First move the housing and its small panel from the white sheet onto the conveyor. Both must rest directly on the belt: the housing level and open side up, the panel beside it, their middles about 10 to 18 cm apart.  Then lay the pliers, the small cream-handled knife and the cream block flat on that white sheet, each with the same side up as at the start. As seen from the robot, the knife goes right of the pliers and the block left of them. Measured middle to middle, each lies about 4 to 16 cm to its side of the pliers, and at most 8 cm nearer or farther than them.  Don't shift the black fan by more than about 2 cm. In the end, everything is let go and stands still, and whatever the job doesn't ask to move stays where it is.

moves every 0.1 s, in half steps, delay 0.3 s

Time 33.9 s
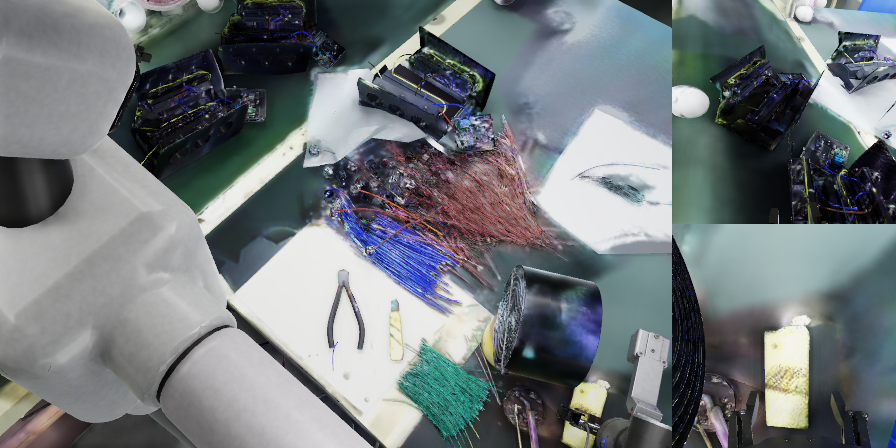C560 R597736301514594530590500457069e534629239 L410708462571563531554479418029e343672363

R501516504
R502508499500498500460
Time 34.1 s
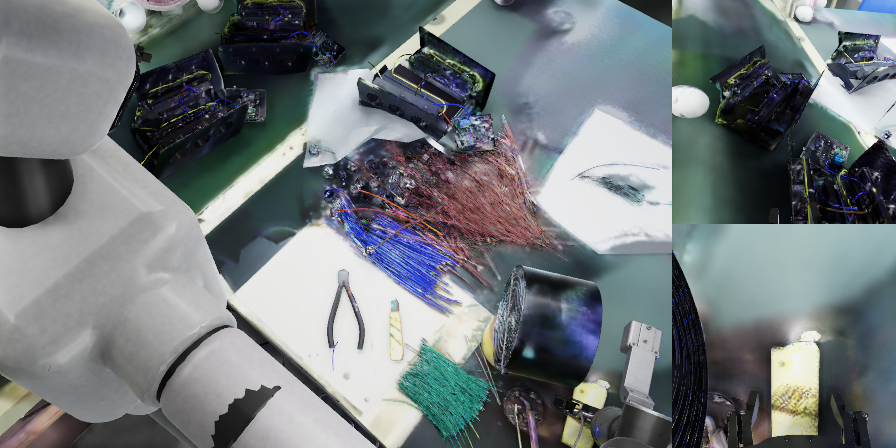C560 R597740305514594531590501457069e535634241 L410708462571563531554479418029e343672363

R502504499500498500460
R499502498500500500460
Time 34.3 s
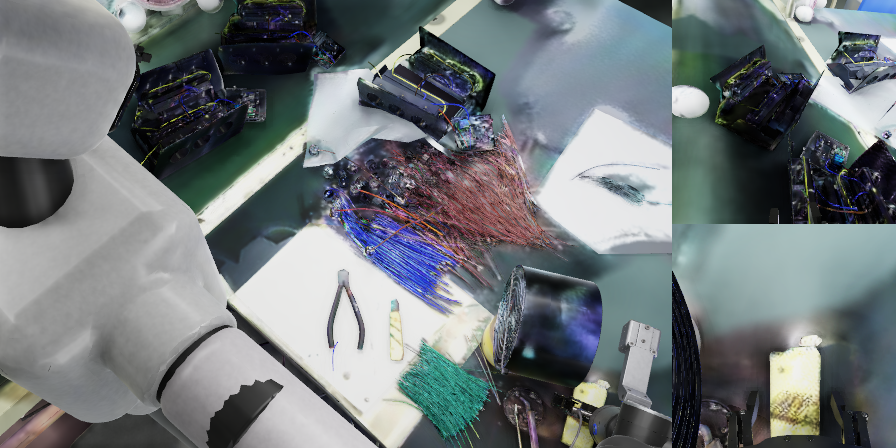C560 R597741305514594531590501457069e535636241 L410708462571563531554479418029e343672363

R497502500500500500460
R499502498500500500460
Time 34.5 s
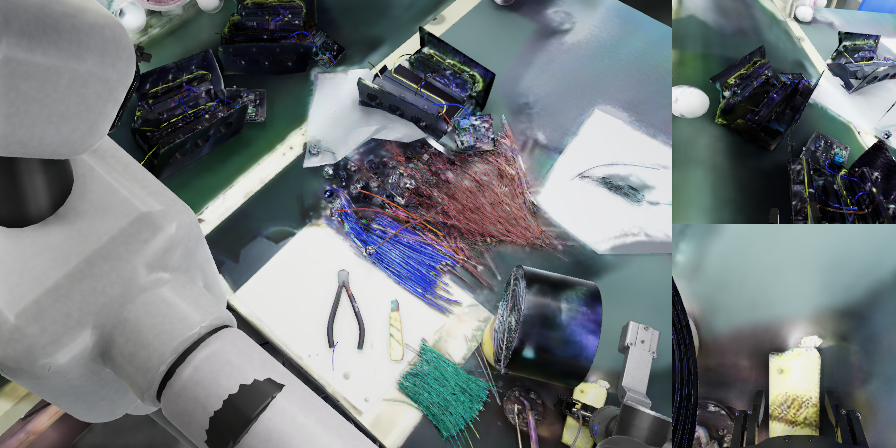C560 R598742305514594532590501457052e535637242 L410708462571563531554479418029e343672363

R499502498500500500460
R499494498
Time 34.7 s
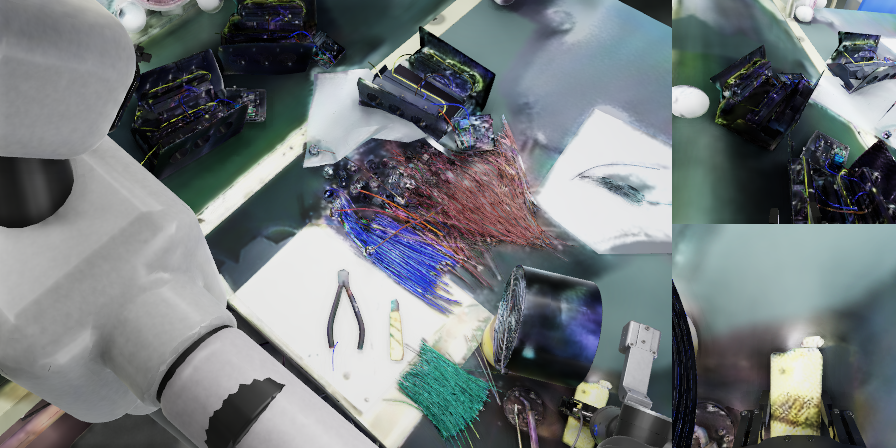C560 R598742305514594532590501457047e535637242 L410708462571563531554479418029e343672363

R497484497
R502466480
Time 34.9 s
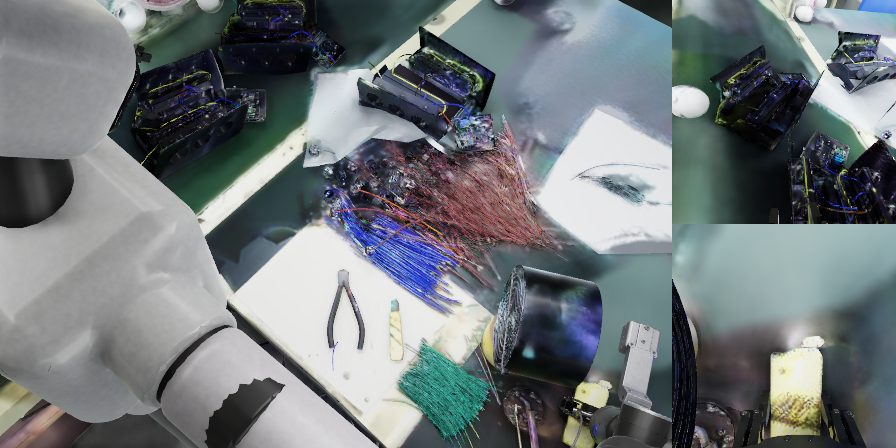C560 R598742305514594532590501457047e535637242 L410708462571563531554479418029e343672363

R506452464
R508456460
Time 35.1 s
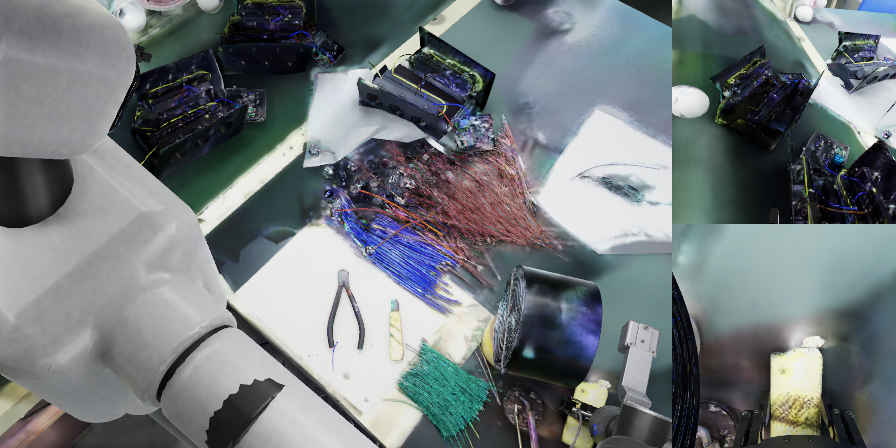C560 R597741306514594532590501457047e535636241 L410708462571563531554479418029e343672363

R505466465
R501484479
